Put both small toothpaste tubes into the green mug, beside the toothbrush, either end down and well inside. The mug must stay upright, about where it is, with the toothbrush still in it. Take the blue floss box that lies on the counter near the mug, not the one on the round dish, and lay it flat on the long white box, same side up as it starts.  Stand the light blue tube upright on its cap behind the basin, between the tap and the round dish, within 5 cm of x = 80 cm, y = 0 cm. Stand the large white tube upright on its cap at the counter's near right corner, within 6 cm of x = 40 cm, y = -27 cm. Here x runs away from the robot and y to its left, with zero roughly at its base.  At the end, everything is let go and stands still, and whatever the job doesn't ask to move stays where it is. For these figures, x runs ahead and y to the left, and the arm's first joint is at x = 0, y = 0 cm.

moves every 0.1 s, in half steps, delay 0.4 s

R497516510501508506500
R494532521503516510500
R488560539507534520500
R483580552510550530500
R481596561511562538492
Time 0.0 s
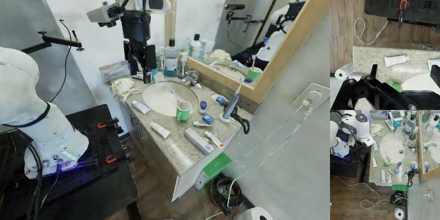C544 R481557341498598481440515579088e375469306

R486602562513568542492
R490602563513572545490
R492600564512574547500
R494600568509574547494
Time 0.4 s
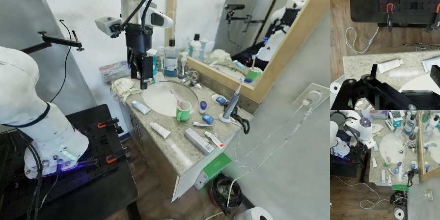C544 R477565346486598485452507588087e381467309

R497600570508572549500
R500600576505572549494
R504602578505572549500
R512604587505572549500
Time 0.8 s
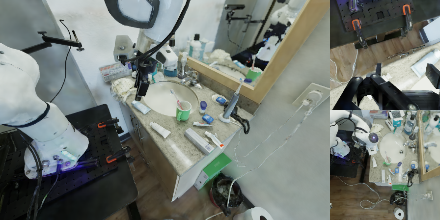C544 R472581355461592501485493599076e398464317

R517606593503572550500
R523600593502566547500
R528594592500558543500
R519580575499542532500
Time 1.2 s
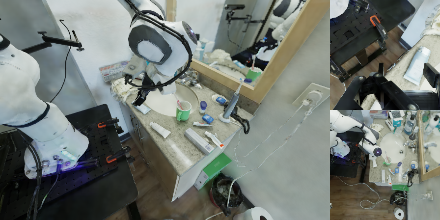C544 R469596366444580523523489597069e418466324

R509566557497528520500
R507538538497516510500
R509516524499510504500
R512500517499508502500
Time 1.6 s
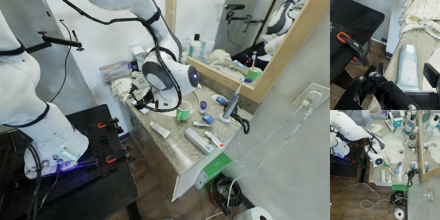C544 R469610378438565544554495584070e436473332

R515494514500506500500
R513494512499506502500
R512494511
R508496509
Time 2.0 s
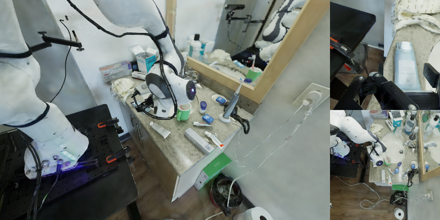C544 R468618383437561547560500580070e443478336

R504498505
hold
hold
hold
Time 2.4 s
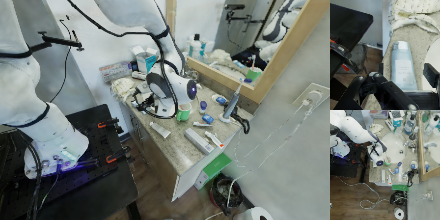C544 R470617384438562548561500579070e444478336

hold
hold
hold
R498504503
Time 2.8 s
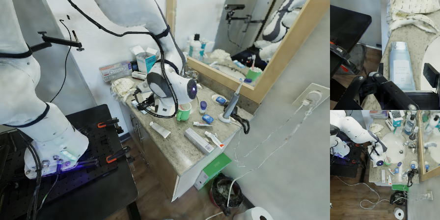C544 R470617384438561549562500578070e444478336

R494508505
R491512508
R490516510
R492518511501502498500
R493520510
R491520508
R488520506501500498500
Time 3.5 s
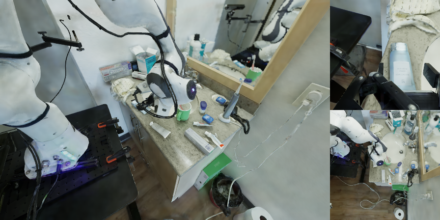C544 R469617385437561549562501578070e444478337

R487520508
R487520508
R488518506
R488518506
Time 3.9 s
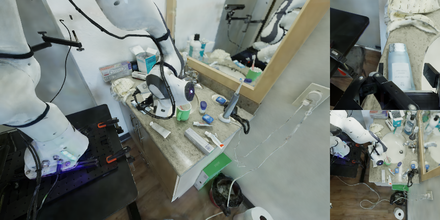C544 R468619387438560550563501577070e445479337

R486518505
R486520505504498495500
R484522505504498495500
R482522504502498494500
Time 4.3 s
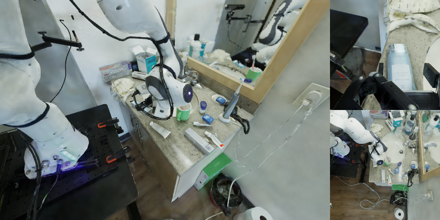C544 R467621389437559551564502577070e447481338

R483520502501496496500
R485520504501496496500
R486520502502496494500
R488524503502496494500
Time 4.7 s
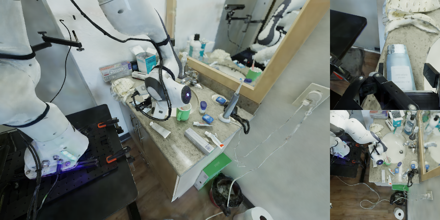C544 R466623390438559551565502576070e447481339

R489522502502496494500
R490522500502496494500
R492524497502496494500
R495522496501496496500
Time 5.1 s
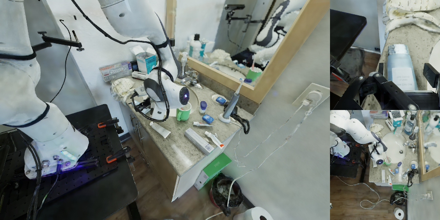C544 R464625391437559551565502576070e448482340

R495522496501496496500
R498524499502496494500
R500526500502496494500
R502528501502496494500
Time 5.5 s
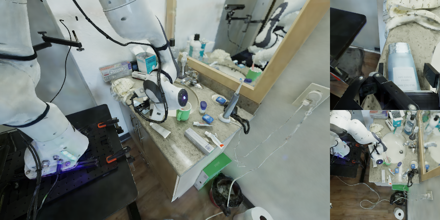C544 R464628391437559551564502576070e450483341

R500500500500500500500
hold
hold
hold
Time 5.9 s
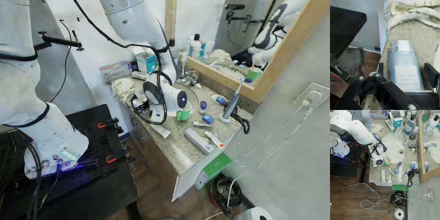C544 R463629391437559552564501577070e450484341

R500498500
R500494500
R500494500500500500460
R500494500500500500460
R498494499500498500460
R494498495500498500460
R492498494500498500460
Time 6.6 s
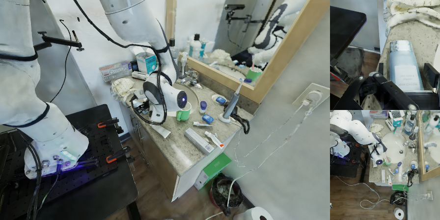C544 R463629391438558552565501576068e451484341

R492500494498498499460
R492500494500498500460
R492500494
R492500494
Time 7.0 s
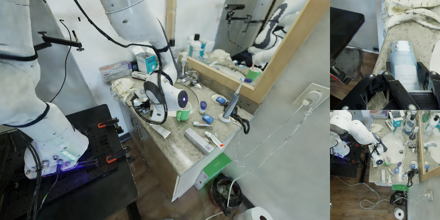C544 R464629392438558552565501576048e450484341

R494500495
R495500494
R498488493
R502476491
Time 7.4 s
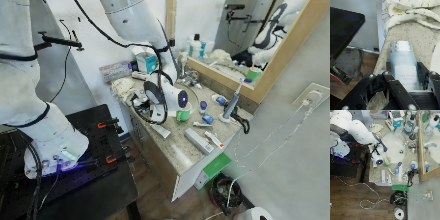C544 R464629392438558552565501576048e450484341

R507454488
R512432487
R514422485
R514422485
R508440489
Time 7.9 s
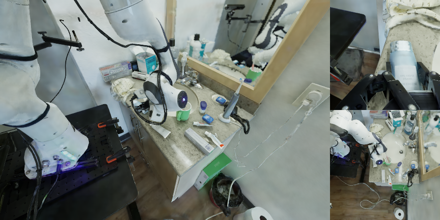C544 R464628391438558552565501576048e449483341

R503460490
R499476492
R499486492
R499488492
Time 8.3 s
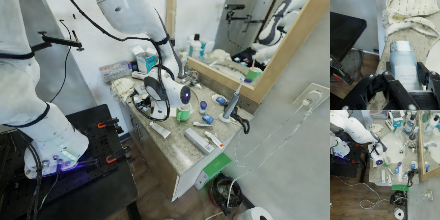C544 R466620390438558553565500576048e446480339

R502488494
R504488495
R504492498
R503496500
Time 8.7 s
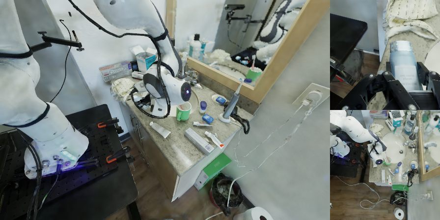C544 R465618389438558552565500576048e444478338

hold
hold
R498502503
hold
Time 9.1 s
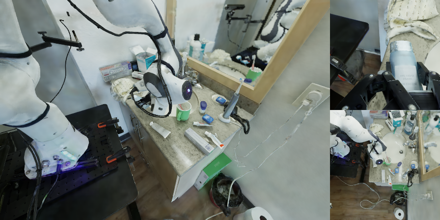C544 R466616389437558552564501577048e443478337

hold
hold
hold
hold
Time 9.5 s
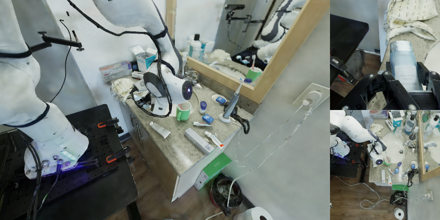C544 R466616389437558552564501577048e443478337

R506488505498498493490
R511474508496496489490
R538452526492490471490
R563436540487486455490
R598430559483480437490
R620428573480476427490
R641438579479472421490
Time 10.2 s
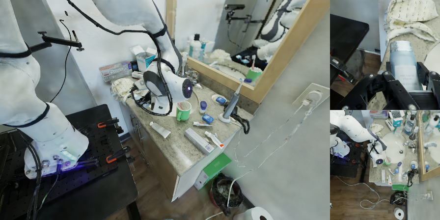C544 R466615389438560551563500577048e441476336

R654452579481472423490
R663474573481470425490
R671490569483470430490
R677506564484470432490
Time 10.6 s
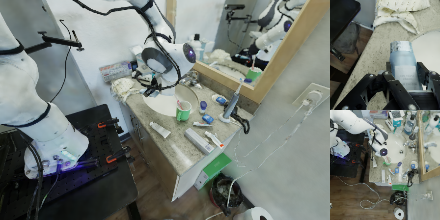C544 R480606396454580539553490584048e431471336

R682518565484468435490
R686532563483468437490
R687538561483466437490
R690544561483466437490
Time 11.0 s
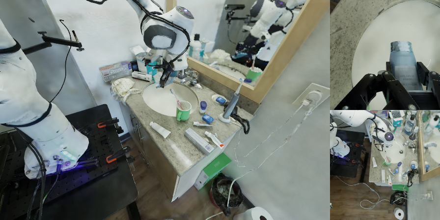C544 R503598405485596525534481592048e428471338

R690548561484464438490
R688552560484462435490
R688554560485462434490
R675558557484462435490
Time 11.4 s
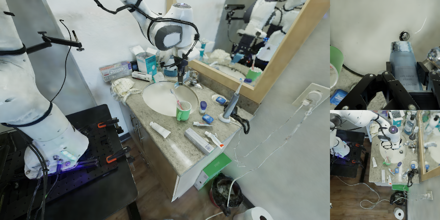C544 R529599412515598517512482598048e435476346

R659560558486464436490
R621558552489470449490
R588552546489474459490
R557548538491482473490
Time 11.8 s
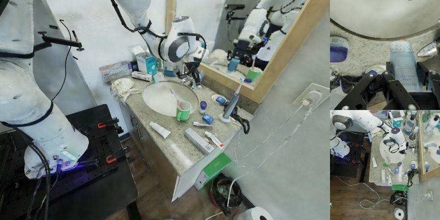C544 R554604417543589515490488599048e444487356

R536540532493488482490
R525534527497492488490
R519530522497492490490
R517528518497494490490
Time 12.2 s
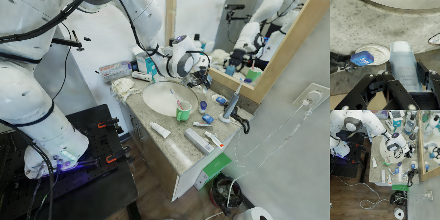C544 R570612421560578518477496597048e450501367

R514526518498494493490
R512520517498494493490
R511512518498494493490
R509514514498494493490
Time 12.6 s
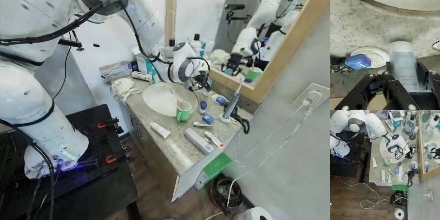C544 R572617422562577518475498597048e452507371

R509512514498494493490
R509512514498494493490
R508512513496494495490
R506514512496496495490
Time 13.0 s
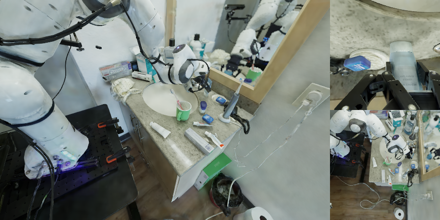C544 R573619423562576518474498597048e452508371

R503512510
R501514506
R499514502
R497514498
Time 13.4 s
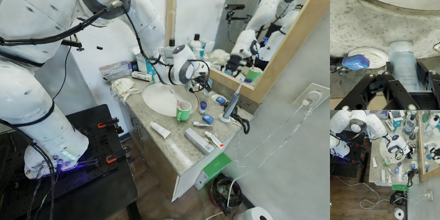C544 R574619424563575519473498596047e452509372

R495514496
R494514495
R494514495
R494514495500502503522
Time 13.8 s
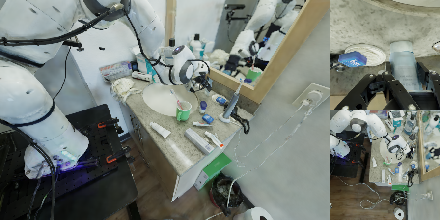C544 R574618425565574519471500596047e452511373

R494514495500502503522
R494514495500502503522
R495508496500502503515
R498496499502502501507
R502486501
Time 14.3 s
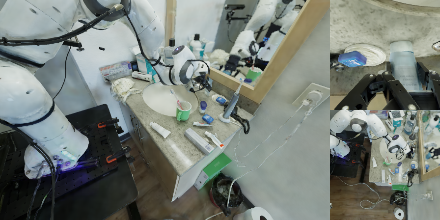C544 R574619425565574519471500596051e452511373

R502486501
R500488500
R498492499
R497494498
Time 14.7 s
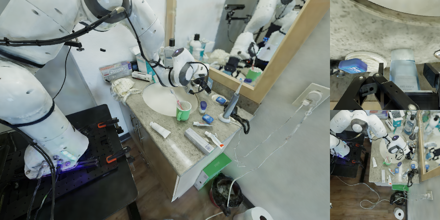C544 R574622425564575518472501596069e452512374

R497496498
R495498496
R480484493
R468468489
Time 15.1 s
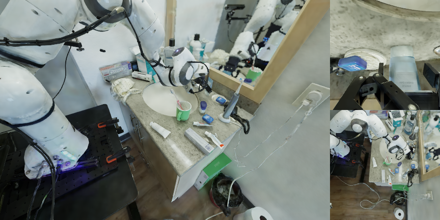C544 R574621425564574519472500596069e452512374

R448442476498502506500
R432420464497504508500
R424414415493516520500
R419416371489528534500
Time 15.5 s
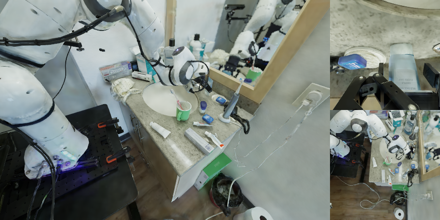C544 R574619425565574519472499596069e452511373

R424430332489536547491
R429438313490538553491
R432460305495536556488
R435476305498532559495
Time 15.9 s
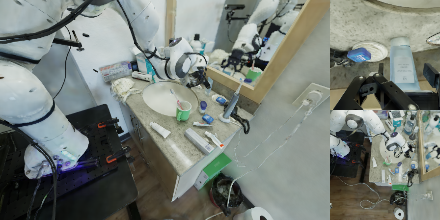C544 R568610420562577516477499597069e447500369

R431502312501528561491
R431520320504526564500
R427546342507522563500
R426564363507518563500
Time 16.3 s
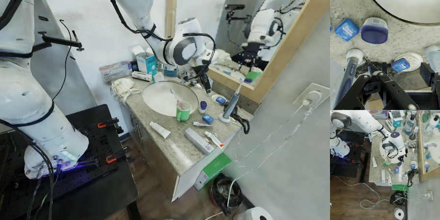C544 R559601390538592500501500600055e443484353

R446572412507512548500
R473574452504506531500
R496558485501504516500
R508542499498502509500
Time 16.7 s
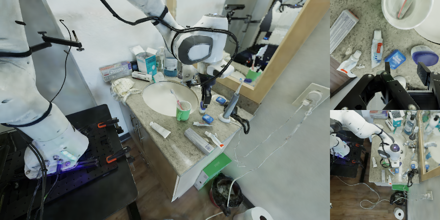C544 R549604365509600499513500599051e444480342

R514524501
R517510498
R518506493
R516506492
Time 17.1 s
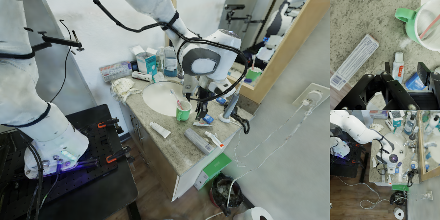C544 R542613357493600502517499599051e448481339

R514508491
R512508491
R506506495
R502502497
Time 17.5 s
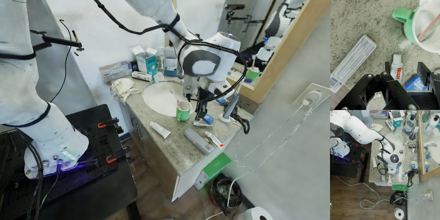C544 R542614358492600502517500599051e449483340

hold
hold
R497496500
R497498500
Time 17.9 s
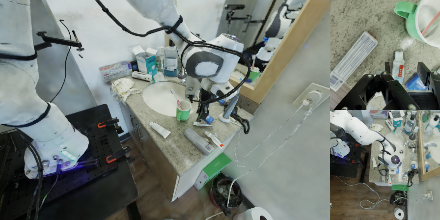C544 R544615357491600501518500598051e451484340

R497498500
R497498500
R497498500
R496498502
R496498502
R497498500
R497498500
R496498499
R496498499
R496498499
R496498499
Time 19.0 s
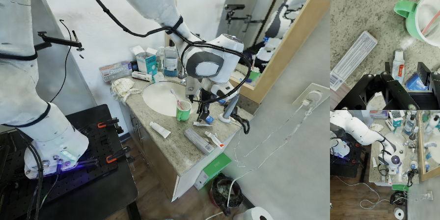C544 R544615357491600501518501598051e451484340

R497522498500490497500
R497546498501480496500
R500564497499480494500
R504578498500484493500
R507578498501488496500
R506572499501492496500
R510552500502494497500
R514534501504494495500
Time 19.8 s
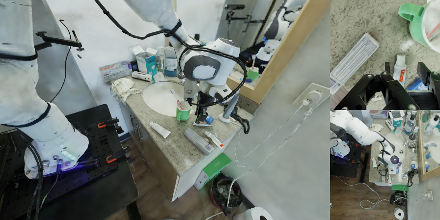C544 R542619356491600500513501599051e451485341

R516520502504494495500
R518514503504494495500
R516512502504494495500
R516512502504494495500
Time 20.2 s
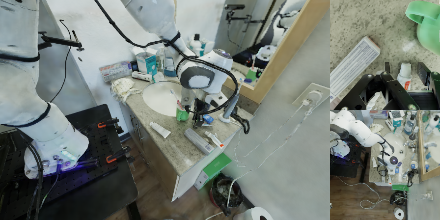C544 R541627356491600499512502599051e454488342

R513514502502496497500
R509512502
R506508502
R506504502
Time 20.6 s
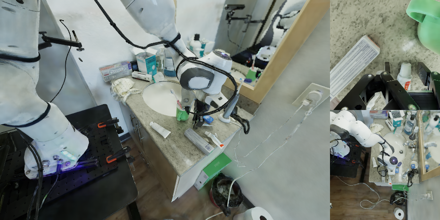C544 R541628356492600500511501599051e455489342

R506500502
R504498501
hold
hold
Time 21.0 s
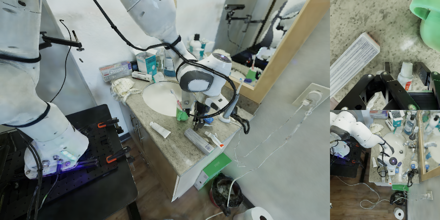C544 R542630356493600500509500600051e456489342

hold
R498500499500500500460
R497500500500500500460
R497500500500500500460
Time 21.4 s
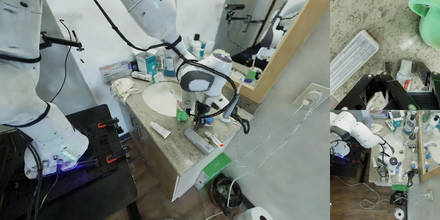C544 R543630356494600500509500600051e456490342

R497500500500500500461
R497500500500500500470
R497500500500500500476
R497500500500500500477
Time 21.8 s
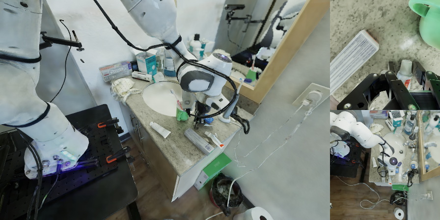C544 R543630356494600500509500600034e456490342

R497500500500500500477
hold
hold
hold
